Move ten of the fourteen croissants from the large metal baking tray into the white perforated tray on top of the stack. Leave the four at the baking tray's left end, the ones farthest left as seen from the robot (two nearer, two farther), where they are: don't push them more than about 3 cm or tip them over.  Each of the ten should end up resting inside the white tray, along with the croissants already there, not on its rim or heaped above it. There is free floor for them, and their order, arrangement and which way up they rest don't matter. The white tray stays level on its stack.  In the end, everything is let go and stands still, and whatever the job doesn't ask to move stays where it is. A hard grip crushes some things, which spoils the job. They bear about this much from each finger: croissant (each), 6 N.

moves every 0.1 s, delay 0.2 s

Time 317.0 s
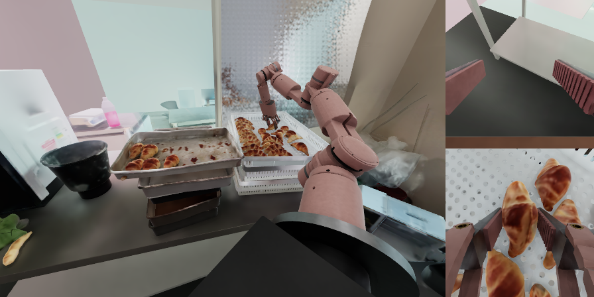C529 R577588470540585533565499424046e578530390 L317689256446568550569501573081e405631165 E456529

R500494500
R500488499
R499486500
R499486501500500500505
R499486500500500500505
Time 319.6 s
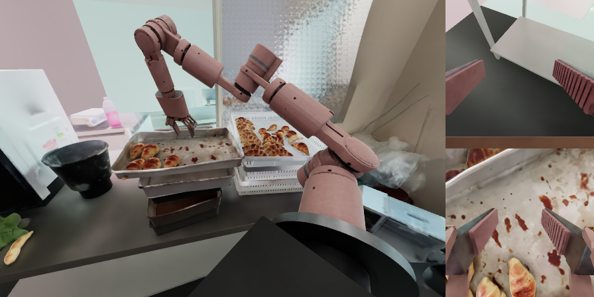C529 R459568387506590543598504478056e513517359 L316689256446568550569501573081e405631165 E456529

R492506465499495498500e489503484
R497502487e496501493
hold
hold
hold
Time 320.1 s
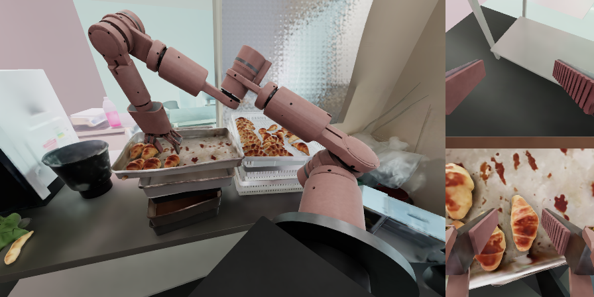C529 R453571364505591541600499490056e505519349 L316689256446568550569501573081e405631165 E456529

hold
R504501496499493500496
R508502492499487500500
R505508497500492500500
R501512501
R501514501
R500512500
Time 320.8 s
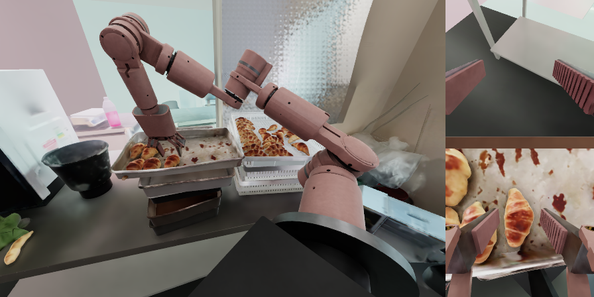C529 R455573362500591540600499502053e507520355 L316689256446568550569501573081e405631165 E456529

R500512500500500500495
R501513500500500500495
R501508500500500500495
R500502500500500500495e502496499
R500500500500500500495e502495498
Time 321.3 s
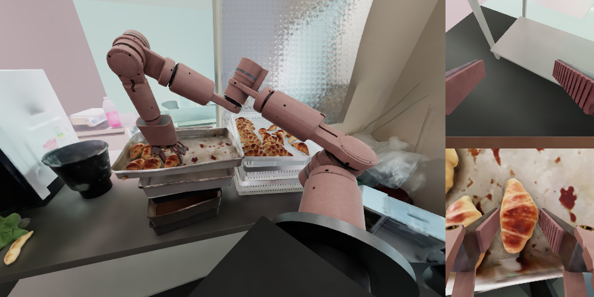C529 R455580362500591540600499502049e507524358 L316689256446568550569501573081e405631165 E456529

R500499501500501500495
R500500500500500500495
R500500500500500500495
R500500501500500500495
R500500500500500500495
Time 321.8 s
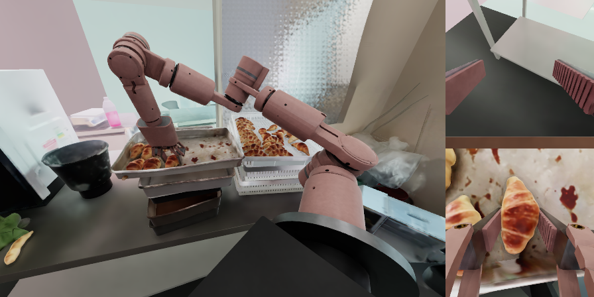C529 R455580362500591540600499502042e508523358 L316689256446568550569501573081e405631165 E456529

R500500500500500500495
R500500500500500500495
R500500500500500500495
R500500500500500500495
R500493500500500500509
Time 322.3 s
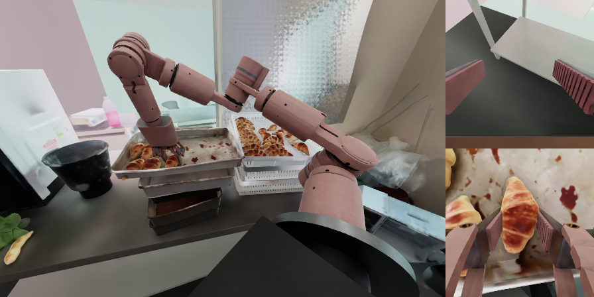C529 R455580362500592540600499502038e508523358 L316689256446568550569501573081e405631165 E456529

R500488500
R500486500
R500486500
R500486500
R500486500
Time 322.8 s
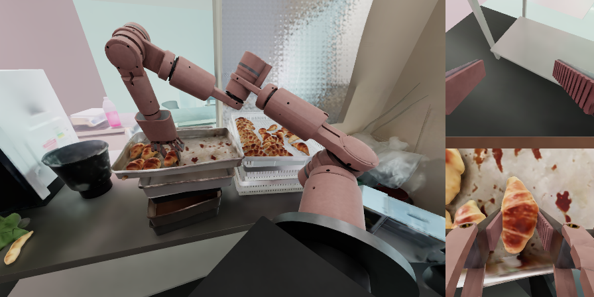C529 R455575363500592540600500502038e508521356 L316689256446568550569501573081e405631165 E456529

R499486499
R500486499
R500487500
R500493500
R500498499
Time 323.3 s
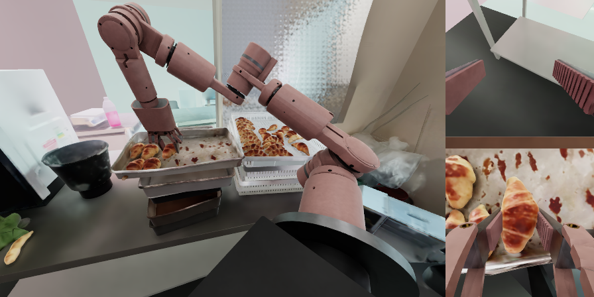C529 R455568362500592540600500502038e509517353 L316689256446568550569501573081e405631165 E456529

Re501496497
hold
hold
hold
hold
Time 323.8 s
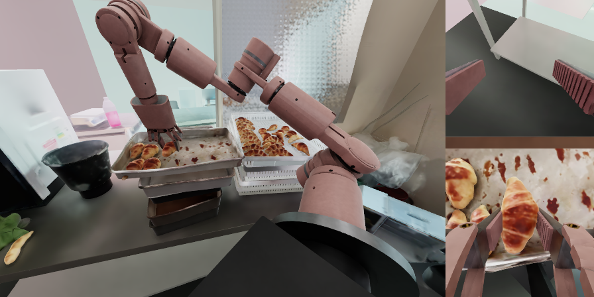C529 R455567362500592540600499502038e509515351 L316689256446568550569501573081e405631165 E456529

hold
R501499510500501500500e503499503
R504497537501504501500e510497513
R512493571503508503500e521495526
R526491601504512504500e533495536
R547491624504515504500e543496541
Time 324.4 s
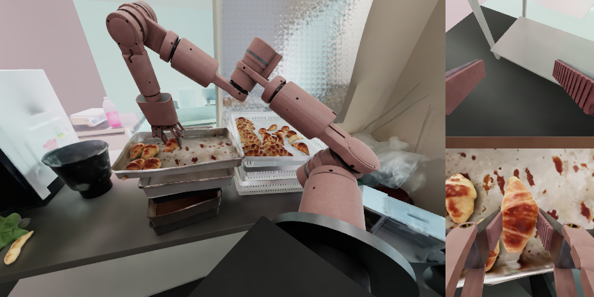C529 R456566373500591541600500498038e513514356 L316689256446568550569501573081e405631165 E456529

R574493637505518502500e553498543
R602498638506519500500e559502540
R625503628506519499500e565505536
R577503566503511499500e538503518
R582507553502510498500e536506514
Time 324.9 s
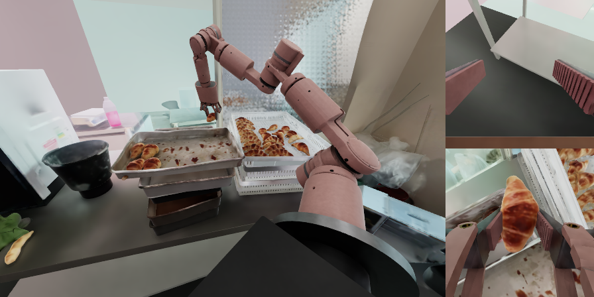C529 R494563443511586550595506470038e538514376 L316689256446568550569501573081e405631165 E456529

R624512571503513495500e551510517
R632516558501514494500e550512514
R603514534500510495500e538510508
R562510516500506497500e524506504
R523503505e510501501
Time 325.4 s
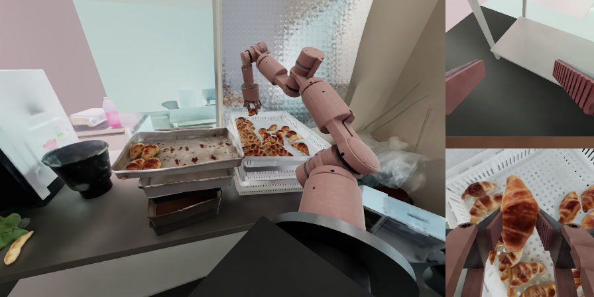C529 R551568477528582549586501450038e561518385 L317689256446568550569501573081e405631165 E456529

R503500500
hold
hold
hold
hold
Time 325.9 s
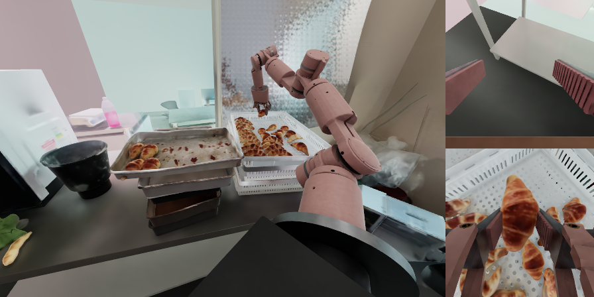C529 R562569480532582548585499447038e567519386 L316689256446568550569501573081e405631165 E456529

R500506500
R500512500
R501514500
R501514500
R501508500
R501508500
R500512500
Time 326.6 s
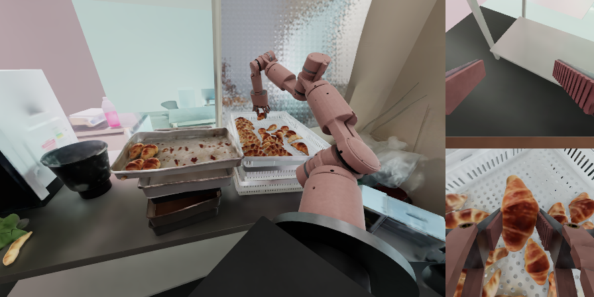C529 R561575480531582549585499447038e570521387 L316689256446568550569501573081e405631165 E456529

R500514500
R501514500
R501509500
R500508500
R500511500
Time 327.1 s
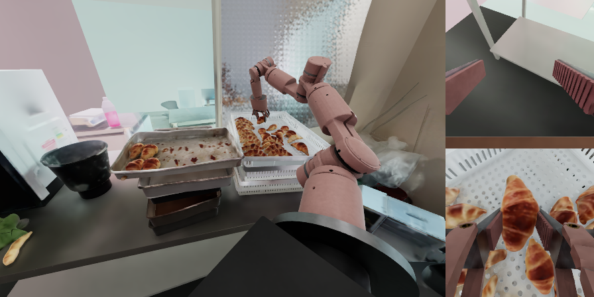C529 R561581480531582549585499447038e573524388 L316689256446568550569501573081e405631165 E456529

R501511500
R501510500
R500509500
R501507500
R500503500500500500518
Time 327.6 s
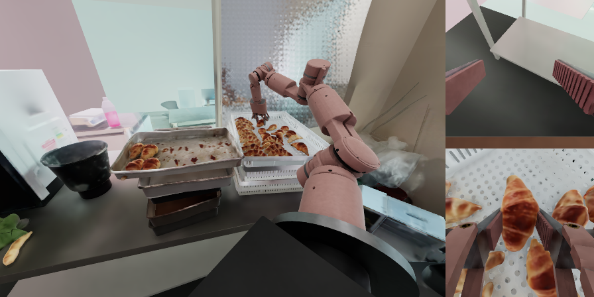C529 R561586480531582549585499447038e574525389 L316689256446568550569501573081e405631165 E456529

R500500500500500500518
R500499500500501500512
hold
R500494500
R500488500
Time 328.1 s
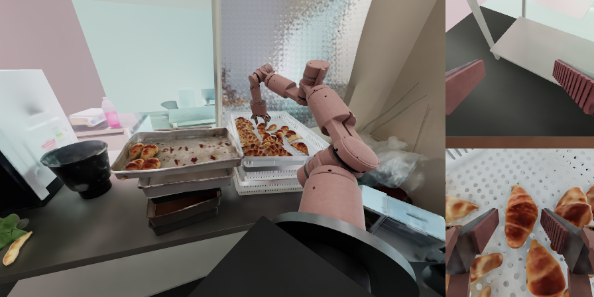C529 R562587480532582548584499446055e574526389 L316689256446568550569501573081e405631165 E456529

R499486500
R500486500500500500515
R500486500500500500515
R499492500500500501509
R499498500
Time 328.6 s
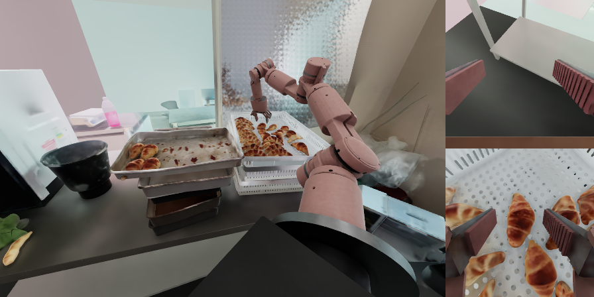C529 R562582480532581549585499447064e573524388 L316689256446568550569501573081e405631165 E456529

hold
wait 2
R500489498e498495498
R502462493501500498500e492484493
R504435486e488473486
R506423477e488467481
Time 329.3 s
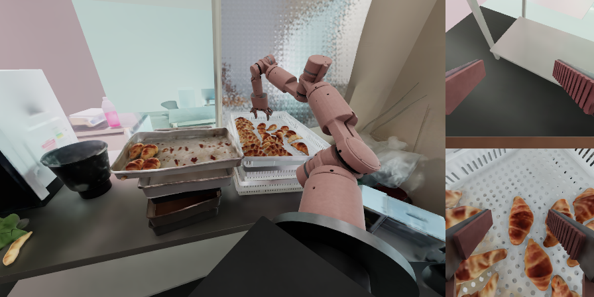C529 R562576479531582549585499447069e571521387 L316689256446568550569501573081e405631165 E456529

R509431472500500502500e493469479
R506455480e496479485
R502483492e499492494
R500497499
hold
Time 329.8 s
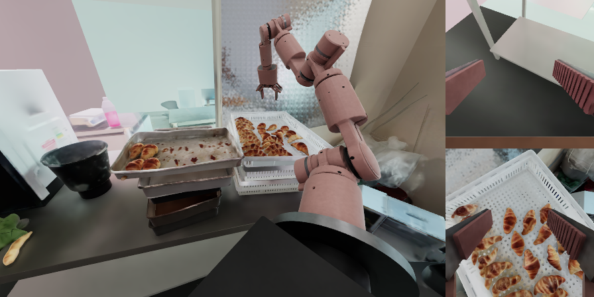C529 R566545469531581549585499447069e567508379 L316689256446568550569501573081e405631165 E456529

hold
hold
hold
hold
hold
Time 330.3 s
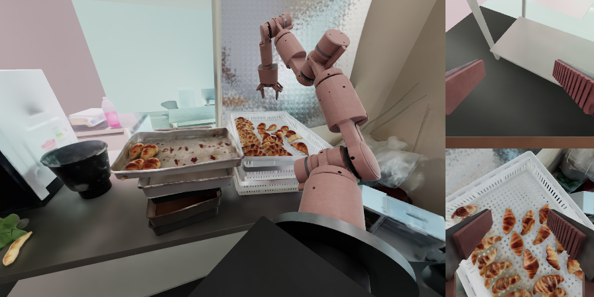C529 R566545469532581549585499447069e567508379 L316689256446568550569501573081e405631165 E456529

hold
hold
hold
hold
hold
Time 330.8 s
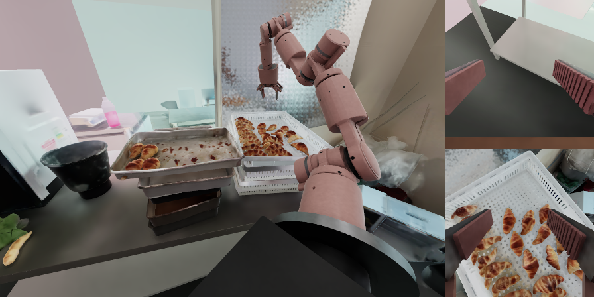C529 R566545469532581549585499447069e567508379 L316689256446568550569501573081e405631165 E456529

hold
hold
hold
hold
hold
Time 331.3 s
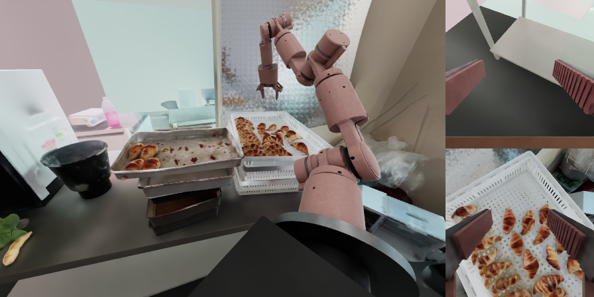C529 R566545469532581549585499447069e567508379 L316689256446568550569501573081e405631165 E456529

done
